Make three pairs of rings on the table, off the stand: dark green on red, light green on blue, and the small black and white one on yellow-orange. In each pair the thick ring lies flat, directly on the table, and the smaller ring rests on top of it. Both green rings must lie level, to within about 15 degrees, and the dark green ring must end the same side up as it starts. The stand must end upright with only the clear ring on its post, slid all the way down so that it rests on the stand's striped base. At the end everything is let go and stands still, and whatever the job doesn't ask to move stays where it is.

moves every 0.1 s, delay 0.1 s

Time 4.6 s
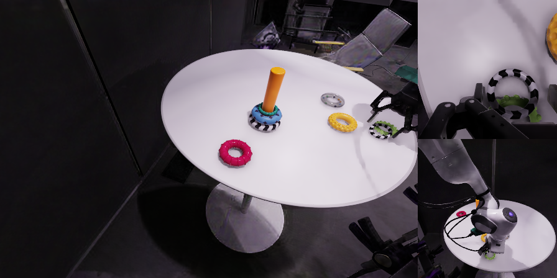C546 R637615369464591480452500588077e648463308

hold
hold
hold
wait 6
R500498500500500500463
R500497499500500500463
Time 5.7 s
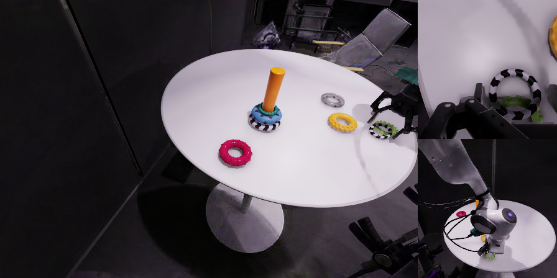C546 R637615369465591480451500587076e648463308

R499497499500500500467
R499497499500500500477
R499498499500500500482
R499498499500500500482
R499485499500500500482
R498472500
R485459505497501504490
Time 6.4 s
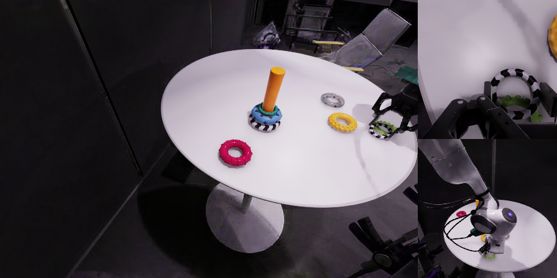C546 R637614369465591481451500587059e648462308

R471451509494502508490
R449459518491504514490
R433470527489505518490
R436496527489505517490
R448519525489505514490
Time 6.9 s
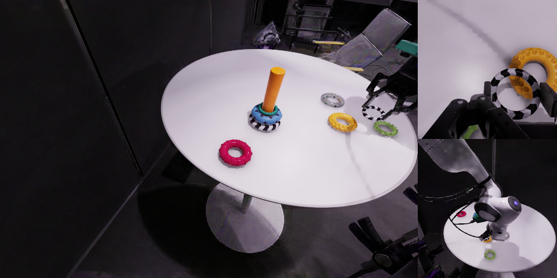C546 R622599374451584478454497589059e648459305

R470534518491504509490
R485539513493503506490
R494532509494502504490
R498522508496501503490
R498512508497500502490
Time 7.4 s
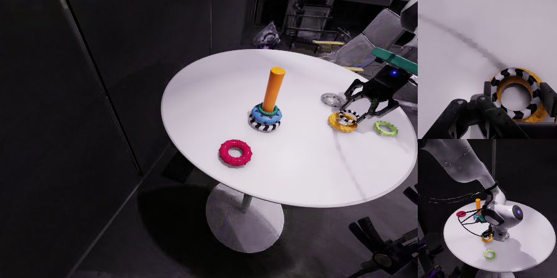C546 R612608378443578474457499590059e648468313

R497506507
R497503505
R497503504
R498503503
R499504502
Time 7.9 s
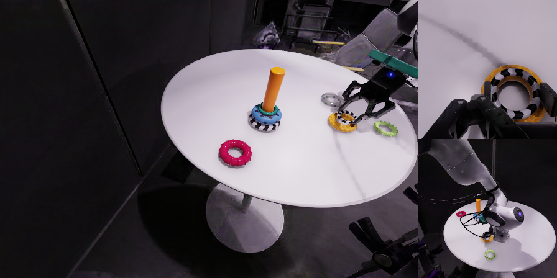C546 R611609379442577474457499590059e648471314

R500504502
R501503501
hold
hold
R502499499
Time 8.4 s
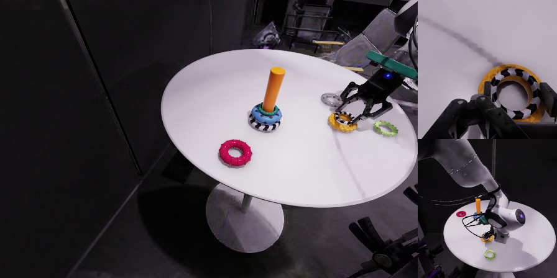C546 R611610380441576472457500590059e648473316

R502499498
R502499498
R502499498
R501499498
R501499498
R500499498
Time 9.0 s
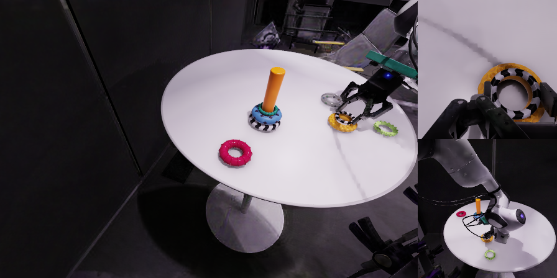C546 R611610380442576472458500591059e648473316

R500498498
R500498498501500500518
R500497498501500500518
R500497498501500500518
R500498498500500500510
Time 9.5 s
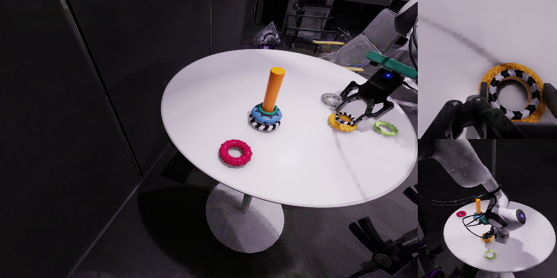C546 R611610380442576472457500590072e648473316

R499486498
R498474498
R482466500499500502510
R466462502499500503510
R442470504497500506508
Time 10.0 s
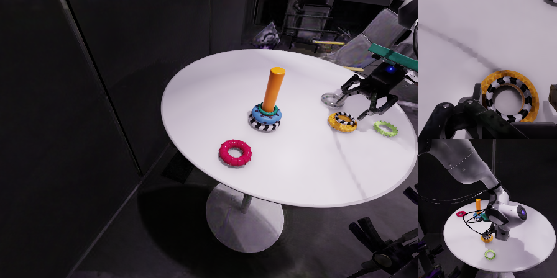C546 R609604380441575471457500590084e648470314

R423479506496500509500
R411486510495501511500
R407491514495502512500
R408495518495502513500
R410498521495502513500
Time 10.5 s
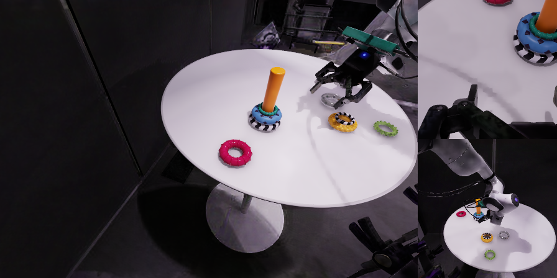C546 R581594380435568467455501590088e641470313

R425500521495502512500
R439501521496503510500
R462503518497503508500
R479503516498503506500
R490502514498503505500
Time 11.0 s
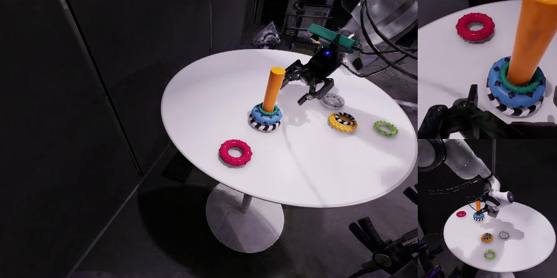C546 R558593383429561464455501589088e636478317

R494501512499503504500
R494501511499503504500
R495501509499503504500
R496502507499502503500
R497502505
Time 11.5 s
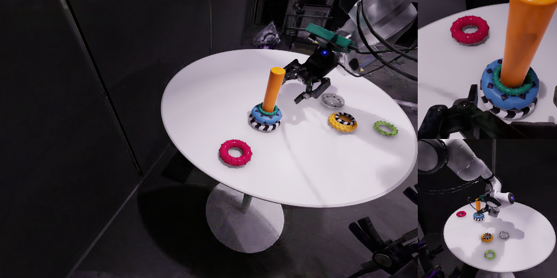C546 R557593385427559464457501590088e635480319

R497501503
R498500501
hold
hold
hold
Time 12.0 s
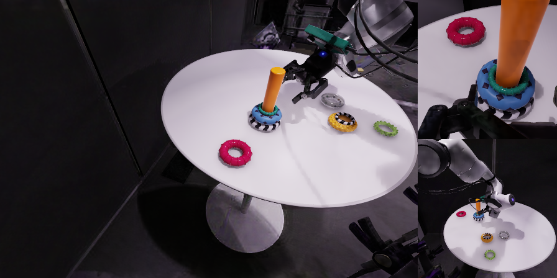C546 R556594386426557465457501590088e636482320

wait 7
R492502495500500500491
R483504491500500500491
R473508487500500500493
R466513484
R470518488
